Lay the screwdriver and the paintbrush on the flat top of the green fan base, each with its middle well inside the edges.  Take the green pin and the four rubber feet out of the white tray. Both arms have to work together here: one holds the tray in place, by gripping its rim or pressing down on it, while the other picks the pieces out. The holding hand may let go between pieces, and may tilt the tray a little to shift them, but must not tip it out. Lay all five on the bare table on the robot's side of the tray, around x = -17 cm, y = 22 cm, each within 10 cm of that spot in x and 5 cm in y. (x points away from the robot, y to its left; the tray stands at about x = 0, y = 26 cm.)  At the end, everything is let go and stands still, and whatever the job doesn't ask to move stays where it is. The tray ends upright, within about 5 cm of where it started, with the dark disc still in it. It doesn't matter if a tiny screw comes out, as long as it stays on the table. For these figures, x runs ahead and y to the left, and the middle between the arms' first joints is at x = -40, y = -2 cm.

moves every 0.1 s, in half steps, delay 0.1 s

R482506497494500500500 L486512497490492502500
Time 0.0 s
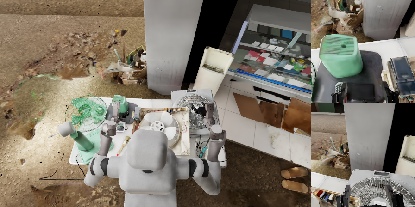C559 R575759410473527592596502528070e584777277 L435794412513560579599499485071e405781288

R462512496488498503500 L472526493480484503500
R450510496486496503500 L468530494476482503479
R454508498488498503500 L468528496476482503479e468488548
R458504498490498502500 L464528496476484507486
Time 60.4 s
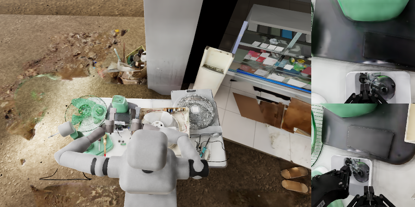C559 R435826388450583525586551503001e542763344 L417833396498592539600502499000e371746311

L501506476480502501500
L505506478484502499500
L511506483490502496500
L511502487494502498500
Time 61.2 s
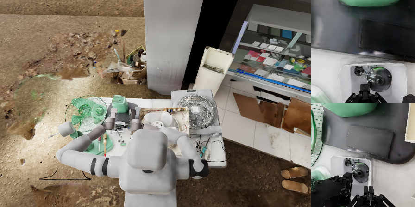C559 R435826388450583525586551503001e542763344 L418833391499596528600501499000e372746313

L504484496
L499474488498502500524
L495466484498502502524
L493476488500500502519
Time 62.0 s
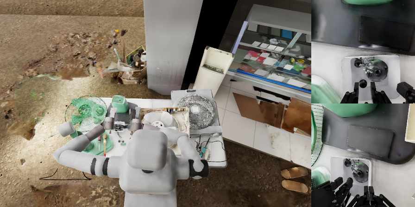C559 R435826388450583525586551503001e542763344 L419828388499597526600501498023e370744312

L498510500500498502500
L498516498
L500520496498496502500
L500518496
L500516498
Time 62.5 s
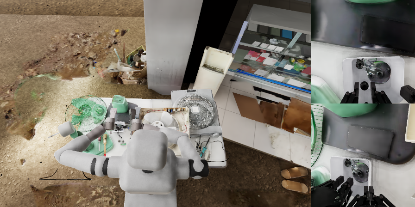C559 R435826388450583525586551503001e542763344 L418830389497596526600503500023e371745312

L500514498
L502516498
L502512498500500500495
L502508498500498502495
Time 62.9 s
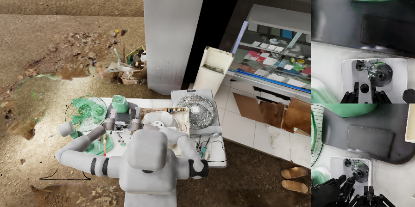C559 R435826388450583525586551503001e542763344 L418832389497596526600503501022e372746313

L502506498498500502492
L504504498498500500492
L502502498498500500493
L502502496498502500494
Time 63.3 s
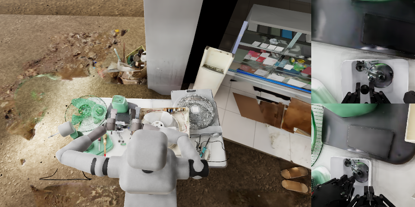C559 R435826388450583525586551503001e542763344 L418833389496596526600503502017e372746313

L502502498500502500495
L502502498500502500495
L502502498500500500506
hold
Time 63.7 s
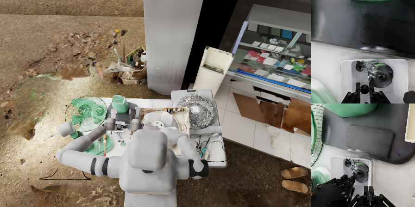C559 R435826388450583525586551503001e542763344 L418833389496596526600504501017e372746313

L500472506
L503444514
L502424506506504498500
L500422492512506497500
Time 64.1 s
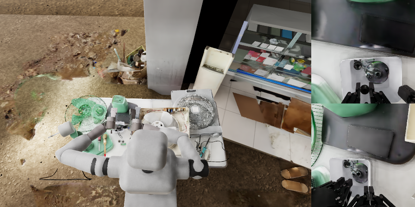C559 R435826388450583525586551503001e542763344 L419825389497597526600503501017e370743312

L502460462516508497500
L511496443520510495500
L509514439512508497500
L516526451
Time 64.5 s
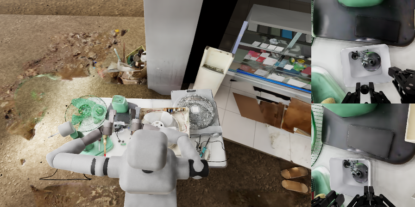C559 R435826388450583525586551503001e542763344 L420821382501593536600501495017e366736306

L523530469
L527530475
L521524481502500498500
L516516489
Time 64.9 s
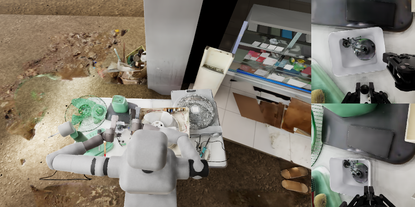C559 R435826388450583525586551503001e542763344 L424826375502593537600501494017e366737303

L510514492
L506514498
L504514498
L504512498
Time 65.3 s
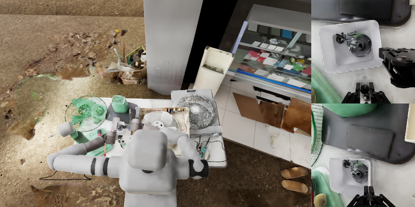C559 R435826388450583525586551503001e542763344 L426830372502593537600500493017e366739303

L504512498
L502512500
L502510500
L502506502502498500514
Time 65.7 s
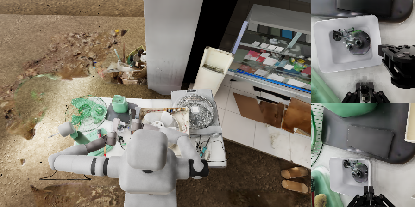C559 R435826388450583525586551503001e542763344 L427832371502593537600500493017e367740303

L500502504502498500510
L498498506502500500506
L498496506
L498496506
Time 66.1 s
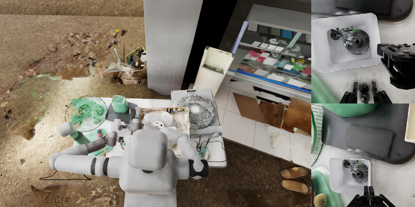C559 R435826388450583525586551503001e542763344 L427833371503593537600500493026e367741303

L496498506
L496498504
L498498504
hold
hold
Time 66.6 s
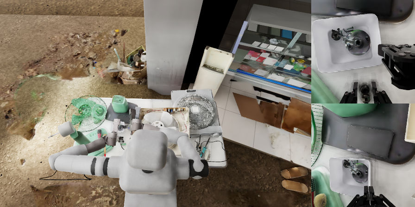C559 R435826388450583525586551503001e542763344 L427833372502593537600500493026e367740303

hold
L491466516500496500500
L481434529
L470438551504494502492
L465462562504490502492
L468480552502490500485
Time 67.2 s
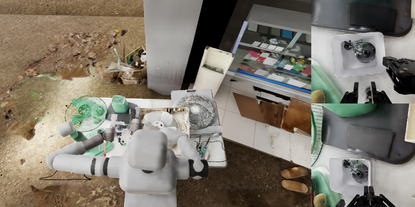C559 R435826388450583525586551503001e542763344 L423824378501593538600500498022e366737304

L477496557504496502487
L485510565506500506489
L491514559506502506493
L486526551508502510500
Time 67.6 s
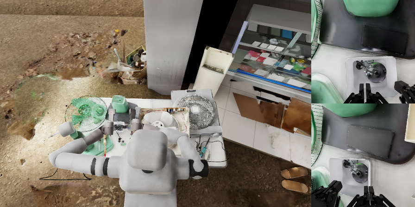C559 R435826388450583525586551503001e542763344 L418823391497591542600502502002e368741308

L478540549509502516500
L484540537505502514500
L493530518500500506500
L498524506
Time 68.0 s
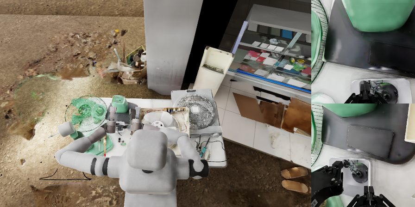C559 R435826388450583525586551503001e542763344 L414829400490587547599511502000e371746311

L500518500
L502514498e506514496
L508508498502502498500e504510492
L516506495502502492500
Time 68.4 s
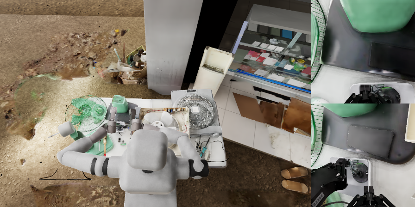C559 R435826388450583525586551503001e542763344 L414831401490587548599510502000e373748312

L514504497504500490500
L506502502506500492500
L498504500
L494506500504500498500
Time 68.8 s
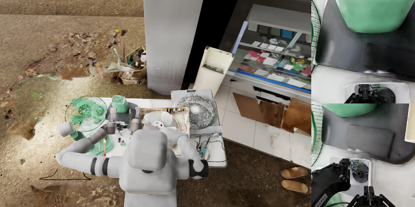C559 R435826388450583525586551503001e542763344 L417832401495586550600505501000e372748310

L494508500
L494510498
L493510488492500502500
L491510480486498503500
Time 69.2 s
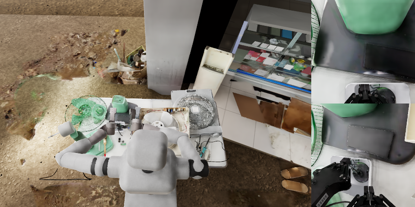C559 R435826388450583525586551503001e542763344 L417832402497586552600503501000e372748310

L493508474482500503500
L499508470482502503500
L501508470482502501500
L505510470482502499500
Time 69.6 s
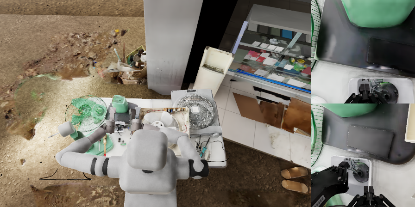C559 R435826388450583525586551503001e542763344 L415832398495590543600505502000e372748311

L505508470484500499500
L503508470484502499500
L505508470484502499500
L503508470484502499500
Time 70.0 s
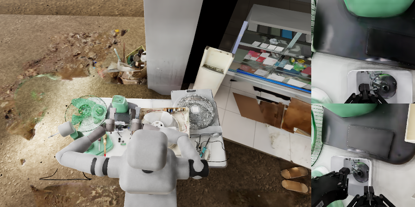C559 R435826388450583525586551503001e542763344 L416833394496594535600503502000e372747311

L509508476486502497500
L513508479490502492500
L517508481492502494500
L517508481492502498500
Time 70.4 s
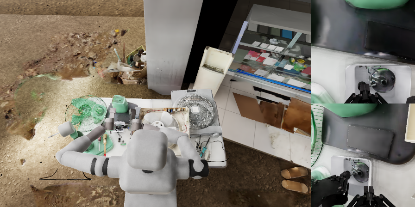C559 R435826388450583525586551503001e542763344 L417833391498596529600501503000e372747312

L513508483494504500500
L511506487
L508496492
L506486494
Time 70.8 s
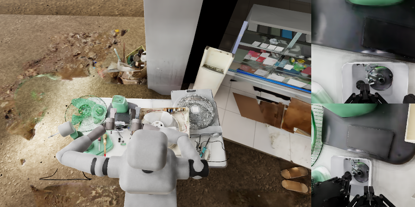C559 R435826388450583525586551503001e542763344 L418833390499596527600501503000e372747312

L499474488498502502524
L495466482500502504524
L497478486500502502519
L500492496
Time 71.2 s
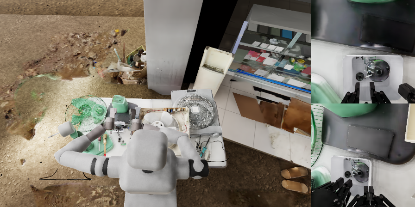C559 R435826388450583525586551503001e542763344 L418828388498597526600502501021e371745312

hold
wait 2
L493512524512502501492
L484522549524502505492
L487532531514500503486
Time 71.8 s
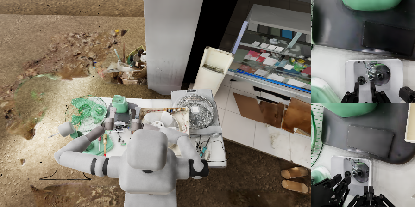C559 R435826388450583525586551503001e542763344 L417828392497594533600503501020e371745311

L494534504500500502488
L498524498498500502491
L500514496498500502494
L501510488494500500500
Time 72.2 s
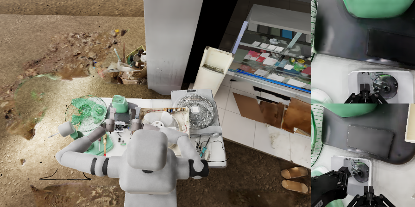C559 R435826388450583525586551503001e542763344 L415833395495593537600505501001e372747311

L501508480488500501500
L501506476486502501500
L503506476486502501500
L509506482488502495500
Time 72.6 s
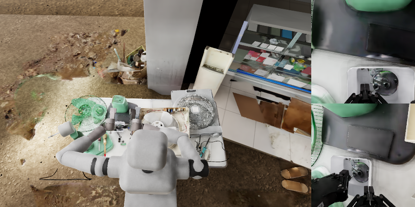C559 R435826388450583525586551503001e542763344 L415833392495595531600505502000e372748312

L515504487492502490500
L520502491496502492500
L518504491
L514504491
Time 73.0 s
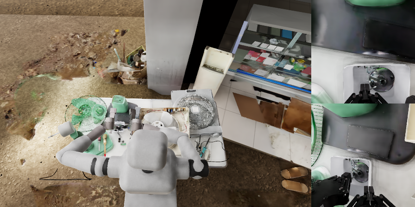C559 R435826388450583525586551503001e542763344 L417833391499596527600501502000e372748312

L512504491
L506494494
L504484496
L499474488498502502524
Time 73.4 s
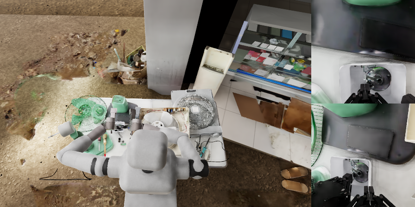C559 R435826388450583525586551503001e542763344 L419833390500596527600500502000e372748312

L493466480498502506524
L497478486500502504519
L500492496
hold
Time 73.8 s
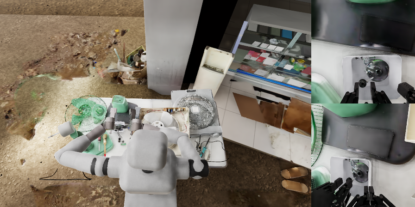C559 R435826388450583525586551503001e542763344 L418828388498597526600502501023e371745312

hold
hold
L493508514514500505495
L487514527526498509495
L494518510518498505492
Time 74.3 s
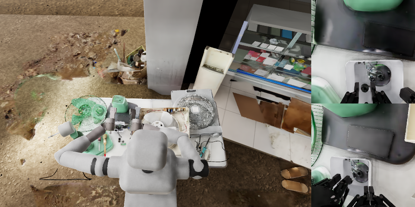C559 R435826388450583525586551503001e542763344 L417828392494593537600506502020e371746311

L500522498508500502493
L500520498504500502495
L500520494
L502518492
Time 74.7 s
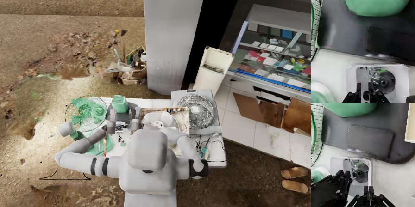C559 R435826388450583525586551503001e542763344 L416831393492591541600507503014e371747309

L504512490494500498500
L503506486488500499500
L503502488484500501505
L502500492482500501506
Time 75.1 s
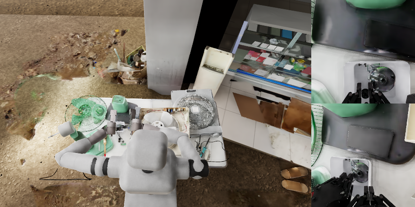C559 R435826388450583525586551503001e542763344 L417833390493593536600506503013e372748310

L504502490480502501500
L502502490478502501500
L502502494486500501500
hold
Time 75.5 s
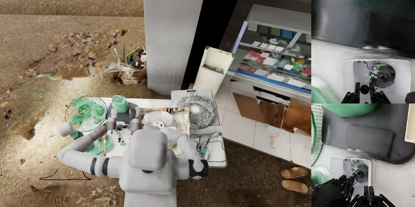C559 R435826388450583525586551503001e542763344 L417833388493597523600507503018e374749314

hold
hold
L500502500500502500495
L500502498500502500495
L500502498500502500493
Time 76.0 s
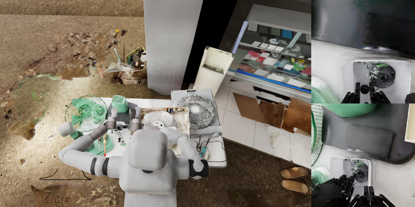C559 R435826388450583525586551503001e542763344 L417833389493597523600507503017e374749314

L500502498500502500495
L500502498500500500495
L500502498500500500506
hold
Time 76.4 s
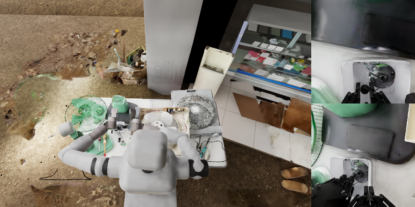C559 R435826388450583525586551503001e542763344 L417833389493597523600507502017e374749314

L500472506
L503444514
L501452520
L500450506508504498500
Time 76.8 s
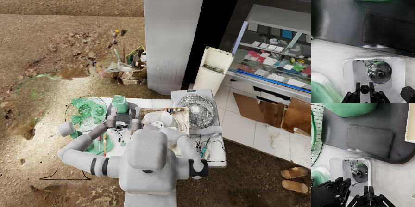C559 R435826388450583525586551503001e542763344 L418827390493597522600506502017e372746313

L501440482512506495500
L510460459520510493500e458438450
Re500490510 L519496443524512491500e461436440
Re500488510 L519516435516512493500
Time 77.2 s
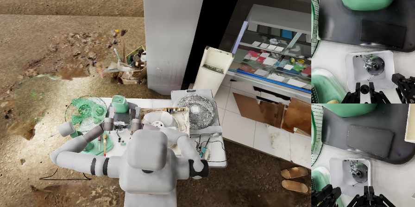C559 R435826388450583525586551502001e542763344 L419820385498594533600503497017e368740309

L534524448506506496500
L547528468
L555528477
L547522484
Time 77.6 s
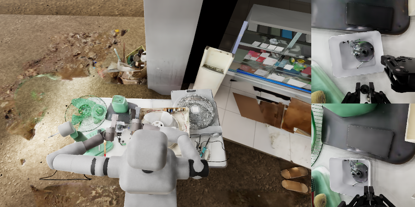C559 R435826388450583525586551502001e542762345 L425825376502593537600501493017e366738304

L530512491
L522514493
L516516497
L516518495
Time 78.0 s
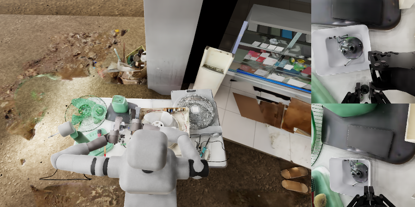C559 R435826388450583525586551502001e542762345 L431828373502593537600501492017e368743305

L510512498
Re500490510 L508510498
Re500488510 L508510500
L510512500
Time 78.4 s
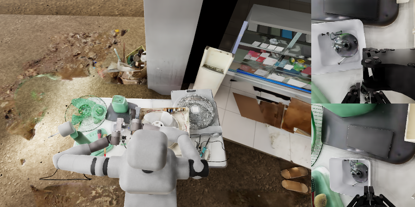C559 R435826388450583525586551502001e542761345 L433831372502593537600501492017e369745305

L510510500
L506506500
R502500502500500500518 L502502502502498500514
R502500502500500500518 L500500504502498500509
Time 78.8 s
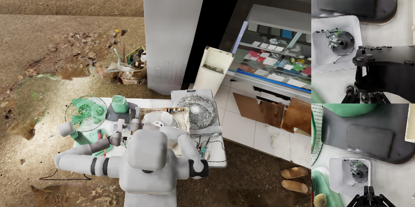C559 R435826388450583525586551502004e542760346 L434833371502593537600501492020e370747306

R500500502500500500514 L500498504502498500506
R494492500 L500498506
R496494500 L500498506
R496494500 L500498504
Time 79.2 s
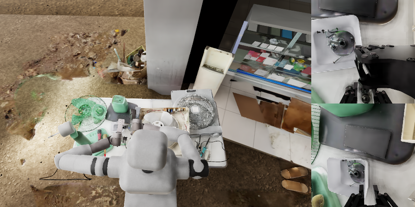C559 R436827388451584525587550502018e542760346 L435833371502593537600501493026e370747306

R496494500
R496494500
R498496502
hold
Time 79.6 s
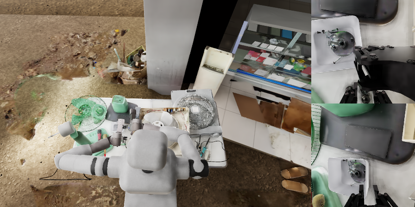C559 R435827388451583525586550502018e542760346 L435833372502593537600501493026e370747306

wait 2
R496482500 L496470496
R494466500 L492440492
R510434492 L490422494
R525414485 L490420494
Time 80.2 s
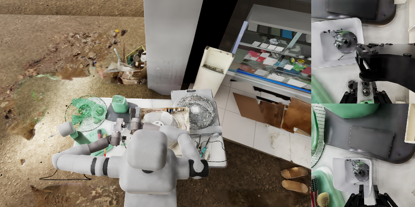C559 R435822387451584525586550502018e543759347 L434826370502593537600500494026e369744305

R520440493 L494452498
R508478502 L498482502
R504502500
R504504500
